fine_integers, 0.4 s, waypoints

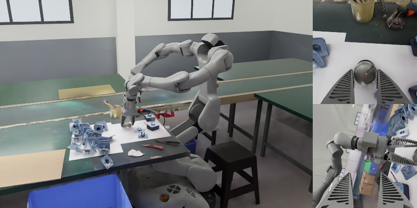R 430 -136 215, 13 99 -11, 26 -14 -95, 80. L 546 -98 36, 2 -40 -92, -100 -5 0, 67. Camera 965 1620 827, -32 -88 -34, -94 35 0
42950,-13615,21520,-16858,-1317,-3097,7960,54590,-9806,3583,20501,-19486,4290,6707

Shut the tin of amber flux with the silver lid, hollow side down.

42951,-13613,21536,-16857,-1322,-3100,8016,54571,-10869,3215,20456,-19496,4324,6187
